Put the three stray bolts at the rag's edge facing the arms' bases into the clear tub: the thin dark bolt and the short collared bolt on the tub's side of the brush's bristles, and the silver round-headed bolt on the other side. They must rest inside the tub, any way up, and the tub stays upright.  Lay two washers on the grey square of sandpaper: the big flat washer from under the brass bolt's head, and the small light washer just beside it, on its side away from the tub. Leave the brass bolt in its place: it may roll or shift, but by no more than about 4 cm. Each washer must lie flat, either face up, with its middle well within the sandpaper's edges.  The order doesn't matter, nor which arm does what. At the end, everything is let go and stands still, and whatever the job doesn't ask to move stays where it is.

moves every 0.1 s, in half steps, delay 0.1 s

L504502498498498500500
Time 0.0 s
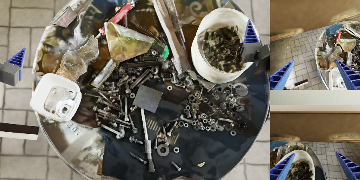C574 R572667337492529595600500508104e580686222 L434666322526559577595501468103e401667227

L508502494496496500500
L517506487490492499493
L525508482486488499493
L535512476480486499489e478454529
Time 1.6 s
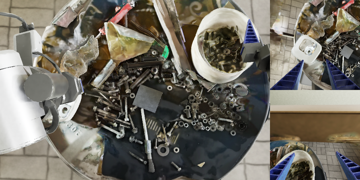C574 R572667337492529595600500508104e580686222 L464679299502595531597490524055e406635260

L540516470474480500492e534472532
L523508483486488501500e517472517
L519506487488490499492
L523508483484488499492
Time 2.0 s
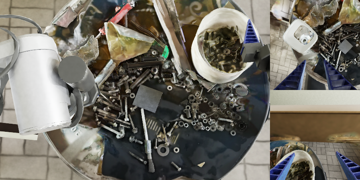C574 R572667337492529595600500508104e580686222 L471681293500599517593494537044e412630265

L525510482486488499500
L515506489492492498500e504470506
L511504489492494500494e500460502
L508502494494492500494
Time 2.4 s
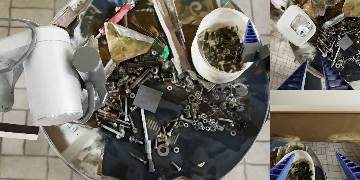C574 R572667337492529595600500508104e580686222 L475683290500600507590496543037e415629267

L512504493494494498500
L510502493494496498500
L510502493494496500500e504468502
L506502496e500458500
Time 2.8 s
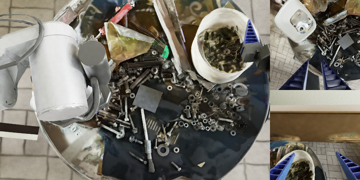C574 R572667337492529595600500508104e580686222 L478684288501600503588498547032e417626268

L502500500498496502500
L506502496496496500500
L506502498
Le498476498
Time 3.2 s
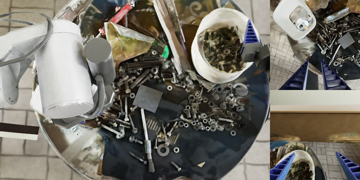C574 R572667337492529595600500508104e580686222 L479684288500600501587499549032e417622269

Le498476498
L498498502
hold
hold
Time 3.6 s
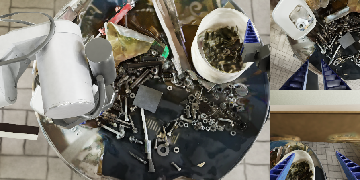C574 R572667337492529595600500508104e580686222 L479684287500600500587500549032e417619268

hold
hold
L502502500498496500500
L508504498500494500500
L518512493500486500500
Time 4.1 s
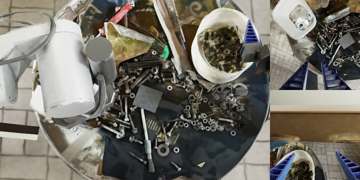C574 R572667337492529595600500508104e580686222 L479685287500600500587500550032e417619269

L525520490500480500500e512490507
L533528488500474500500e519492509
L539530486500470500500
L543534483500470500492
